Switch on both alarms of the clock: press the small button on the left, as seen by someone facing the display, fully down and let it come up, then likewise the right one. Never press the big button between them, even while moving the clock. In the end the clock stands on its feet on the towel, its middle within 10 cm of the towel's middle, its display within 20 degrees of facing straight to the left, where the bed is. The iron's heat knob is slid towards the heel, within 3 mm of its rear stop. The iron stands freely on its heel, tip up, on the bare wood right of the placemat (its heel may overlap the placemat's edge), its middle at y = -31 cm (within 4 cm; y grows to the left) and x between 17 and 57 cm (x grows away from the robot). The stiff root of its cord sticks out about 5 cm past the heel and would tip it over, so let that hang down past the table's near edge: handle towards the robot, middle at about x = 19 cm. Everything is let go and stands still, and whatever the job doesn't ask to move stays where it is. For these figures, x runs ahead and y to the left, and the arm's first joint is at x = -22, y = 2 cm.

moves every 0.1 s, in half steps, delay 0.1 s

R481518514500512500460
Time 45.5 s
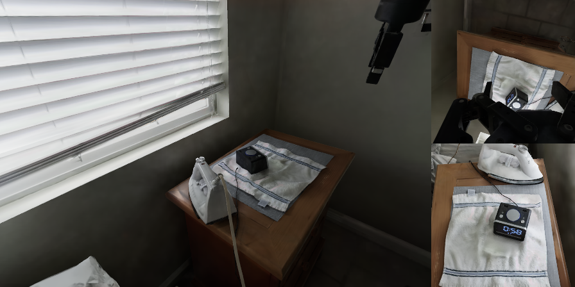C528 R584529379503598522450520416088e663422289

R460536527499524503460
R446548538499530503460
R434558549499534503460
R429564556500538500460
R430562558500538500460
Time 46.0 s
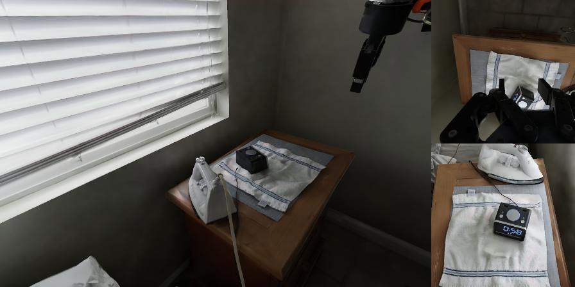C528 R578535381504598521438518424049e655420296

R427564560500538500460
R426564563501538502467
R428560562501536502477
R427562560501536502487
R427562560502538503500
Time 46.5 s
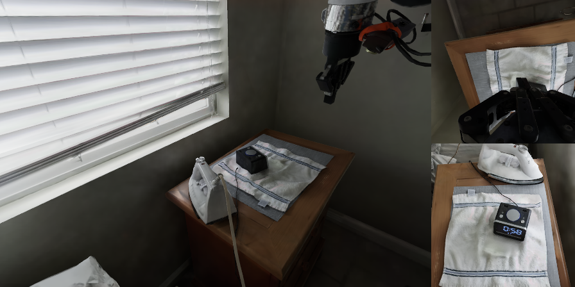C528 R566546389508598518421518441002e638419313

R427560557502536503500
R427560557502538503500
R426562558502538503500
R427560557502536503500
R426562556501536502500
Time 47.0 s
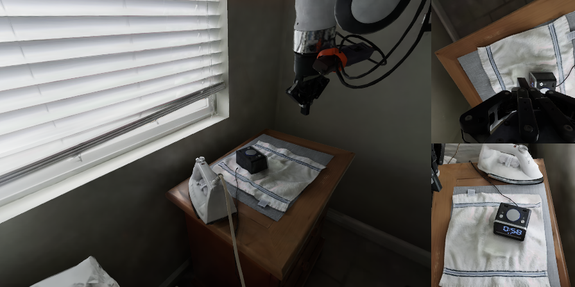C528 R555557398511598516409516462000e624425328

R426562556501538502500
R429560552501536502500
R432560554500538500500
R432560554501538497500
R436556552501538497500
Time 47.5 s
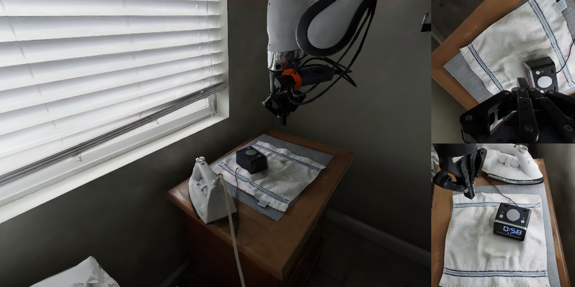C528 R543568406511599513402513484000e612434340

R436562549499536498500
R442566543499534498500
R448564537497532499500
R462546526497522499500
R473540517499516498500
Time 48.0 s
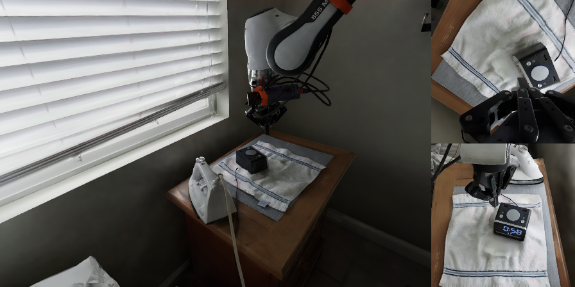C528 R533579413513599511401512504000e602445349

R483534511499512498500
R490532506499510498500
R492530505499508498500
R492526505499506498500
R492522505
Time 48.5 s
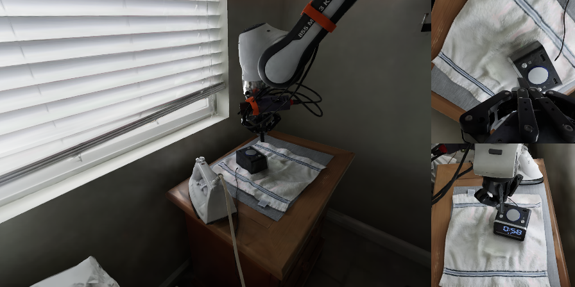C528 R531587415514599510401513509000e598451352

R492518505
R492518505
R492518505500506500500
R492514505
R490508504
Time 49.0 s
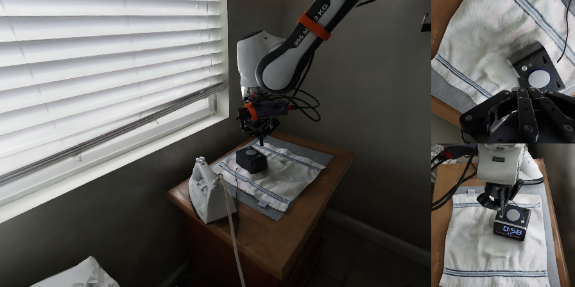C528 R531591415515598509401514510000e597454353

R492504503
R492500503
R495498503
R495498503
hold
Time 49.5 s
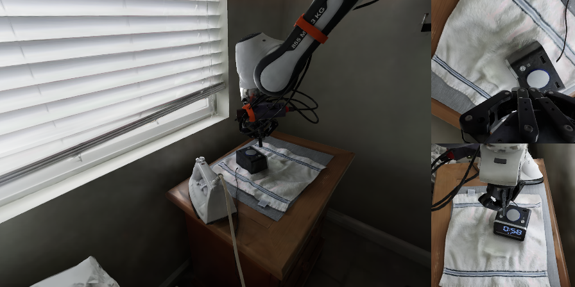C528 R530591416515598509402514511000e596455353

hold
hold
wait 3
R502514496
R504526495
R504534495
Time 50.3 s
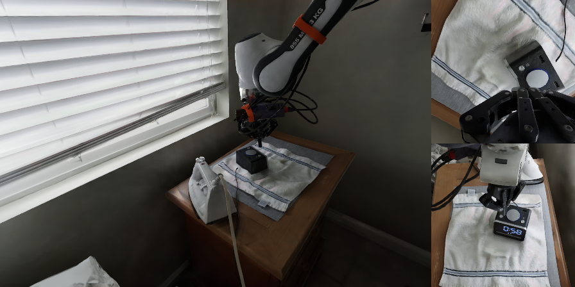C528 R530592416515598509402514512000e595456353

R501530497
R498526501
R497522502
R497520502
R497520502
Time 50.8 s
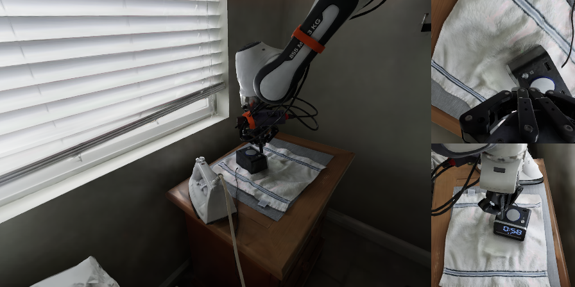C528 R531597415516598508402515512000e594458354

R497520502
R497520502
R497516502
R495510503
R495508503
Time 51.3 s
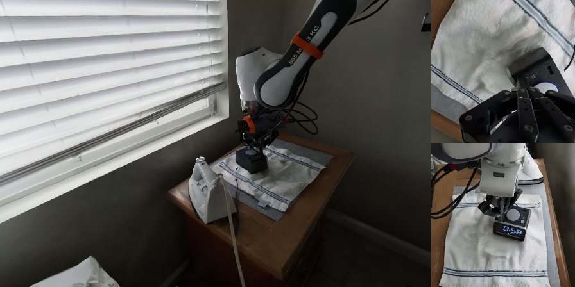C528 R531600415516598508402515512000e593460355

R495508503
R497508502
R497508502
R497508502
R498506501
R500506500
R500506500
R500506500
R500506500
R503522498
R507536496
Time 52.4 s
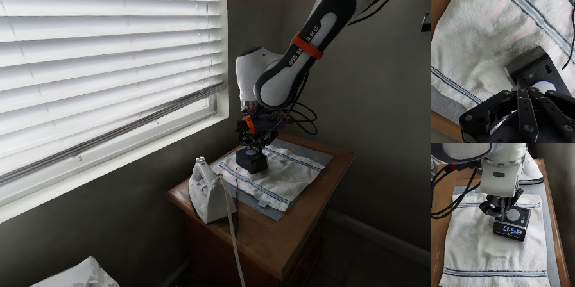C528 R530600415515599509402514512000e593460354

R509550492
R514566489
R514564489
R514564489
R509528492
R505492497
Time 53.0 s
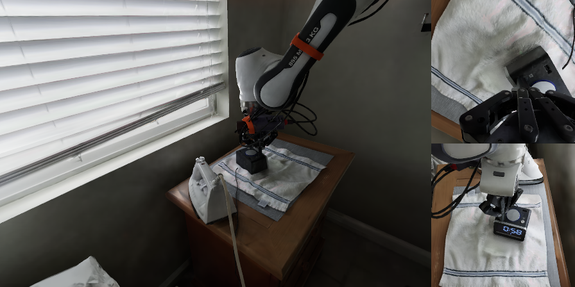C528 R530600415515598510402514512000e592460354

R502468499
R500442500
R485444526
R473450548
R480462543
R478476552494498499500
R476490553493496497500
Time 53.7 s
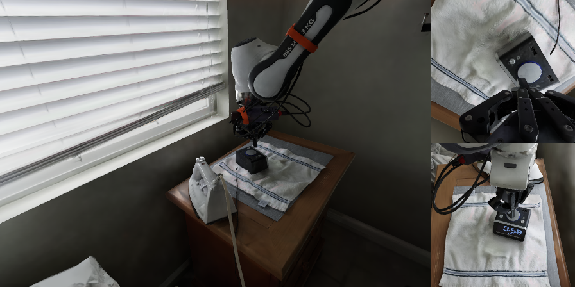C528 R526594421513598512401512513000e593460354

R476496553493496497500
R481496538492498498500
R489508521492498498500
R498516508492498498500
R503520501493498497500
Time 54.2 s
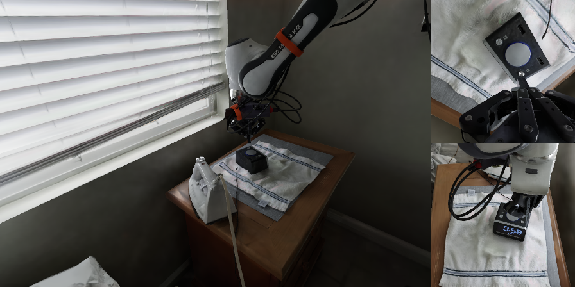C528 R522595429513598512401511512000e591467357

R504512500493498497500
R504506500493498497500
R503502501494498499500
R503502501494498499500
R504504500494498499500
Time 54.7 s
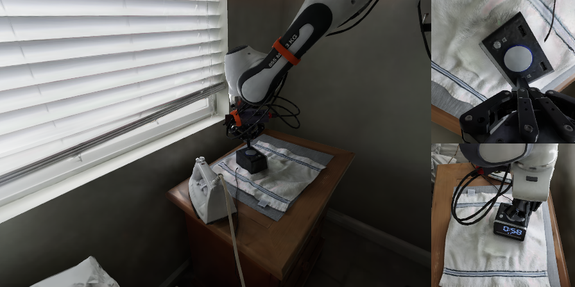C528 R522600429514598512402512512000e590470358

R504508500494498499500
R504508500494498499500
R504508500494498499500
R506508499494498499500
R506508499494498499500
R505508497494498499500
R505508497494498499500
R505506497494498499500
R505506497494498499500
R505508497494498499500
R515520490494498499500
R524532482494498499500
R533546474494498499500
R541560467494498499500
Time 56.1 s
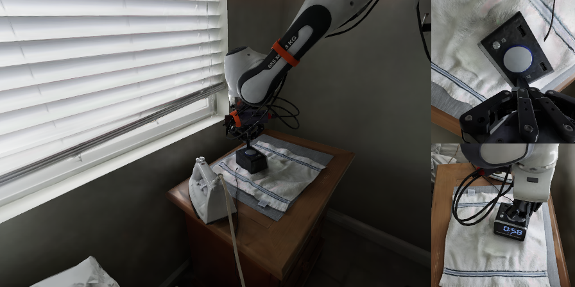C528 R521600429513598512401512512000e590471358

R541560467494498499500
R541560467493498497500
R526526481492498495500
R508494495492498495500
R507468496492498495500
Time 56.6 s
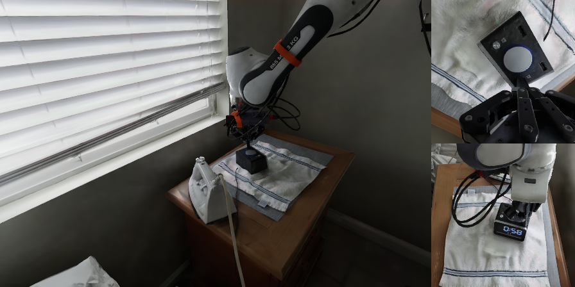C528 R521600429512598513401510512000e590470358

R504442500492498495500
R505444490489484497540
R508452479486470500540
R512464466482458502540
R518472458482454504540
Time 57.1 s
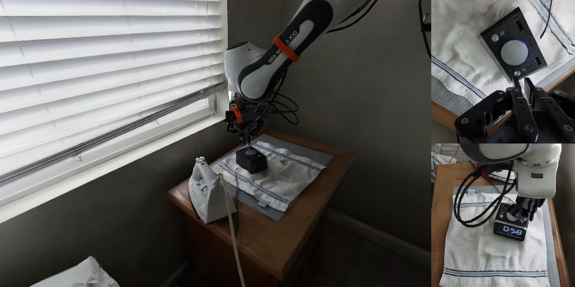C528 R520597430511599512401511503018e591469358

R525476456482452504540
R523474457484450508540
R522474456484448508540
R522472456485448510536
R521476458486450508527
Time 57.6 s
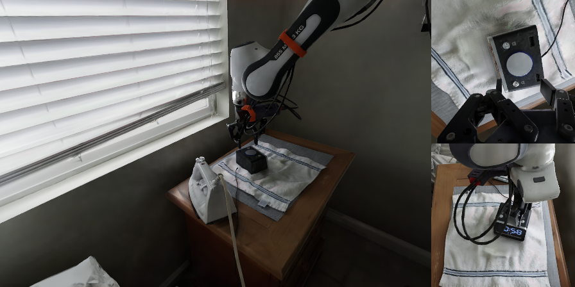C528 R520598425505600506404506474066e594467361

R522480463488454507517
R520486471492468505508
R517488478495480503500
R515490483497488502500
R513492487498490501500
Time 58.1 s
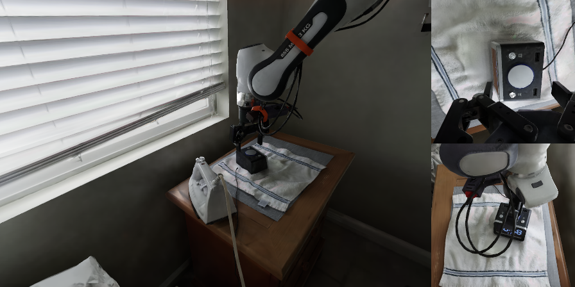C528 R521600421501600501410501455088e598466363

R511496488498492501500
R511496491498492501500
R510494494498494501500
R508490495498494501500
R508488497499494503500
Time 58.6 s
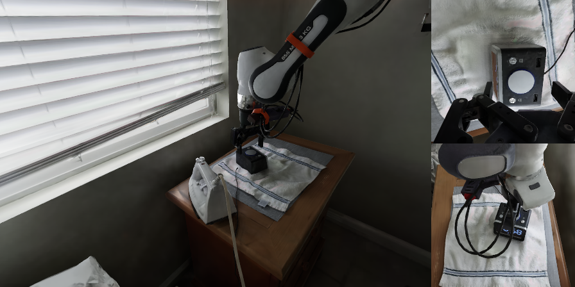C528 R522601420501600500411501454088e598466364

R508486497499494503500
R508484497499494503500
R510486496
R510486496
R507486496
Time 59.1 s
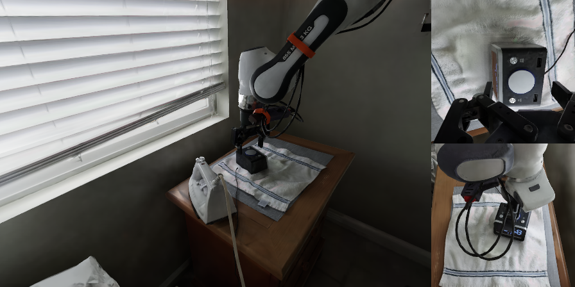C528 R522601420500600500412499453088e599466364

R507486496
R502490496
R502496496
R502500499
hold
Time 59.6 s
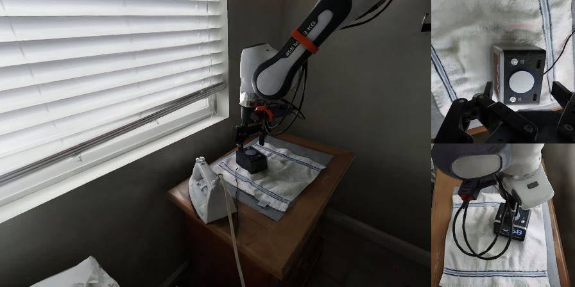C528 R523599419500600500413500451088e600464364

R499504503
R498502504
R498502504
R498502504
R498502504
R498502504
R498502504
R498502504
R498502504
R498502504
R498502504
R497502502
R497502502
R497502502
hold
R497516502
R497530502
R497542502
R495550503
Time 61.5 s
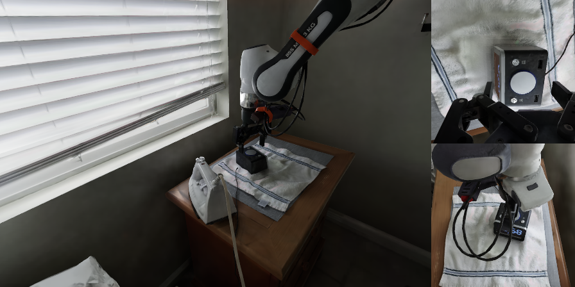C528 R523601420500600500412500452088e599465364

R493552504500502500500
R492550505
R492536505
R492522505
R493510504502500499460
